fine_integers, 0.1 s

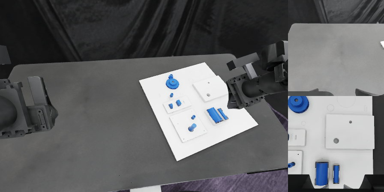R 344 -346 98, 38 4 -92, 21 -98 4, 30. L 330 246 232, 73 -1 -68, -3 -100 -1, 74. Camera 157 40 536, 53 -13 -84, -17 -98 4
34432,-34611,9844,-30601,-3388,-6204,2960,33033,24637,23207,28782,-427,12551,7365

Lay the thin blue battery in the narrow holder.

30294,-33578,10271,-30531,-3116,-4528,2955,33026,24634,23188,28795,-426,12524,7365
